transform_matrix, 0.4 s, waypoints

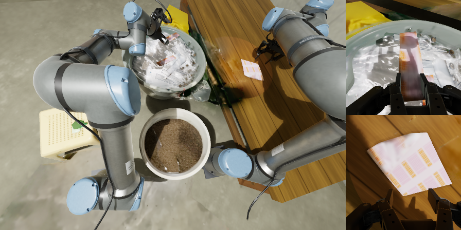R 529 -688 396, 2 1 -100, 66 75 2, 61. L 772 -130 371, 35 -55 -76, -85 -53 -1, 33. Camera 71 1 972, 31 -13 -94, -18 -98 8
right matrix: -0.752 0.659 0.016 0.529 0.659 0.752 0.008 -0.688 -0.006 0.016 -1.000 0.396; gripper: 0.061
left matrix: 0.396 -0.851 0.345 0.772 -0.650 -0.525 -0.549 -0.130 0.648 -0.007 -0.761 0.371; gripper: 0.033

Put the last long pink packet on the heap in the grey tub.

right matrix: -0.485 0.875 -0.003 0.548 0.875 0.485 0.006 -0.713 0.007 0.000 -1.000 0.369
left matrix: 0.536 -0.697 0.476 0.829 -0.521 -0.717 -0.464 -0.072 0.665 0.001 -0.747 0.293; gripper: 0.000
